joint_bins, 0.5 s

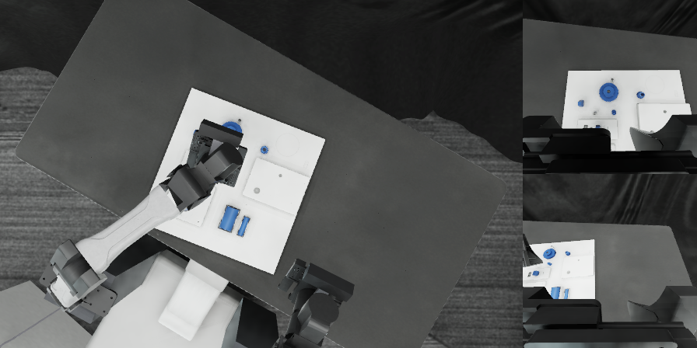R joints 1 76 72 -43 -1 0, 336 -241 201, 68 3 -74, 3 -100 -1, 74. L joints -24 124 110 -49 -16 -28, 461 73 96, 51 8 -86, 13 -99 -1, 74. Camera 442 -57 1194, 4 2 -100, 47 -88 0

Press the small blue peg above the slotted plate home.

127 127 127 129 126 128 255 128 130 122 135 129 128 255
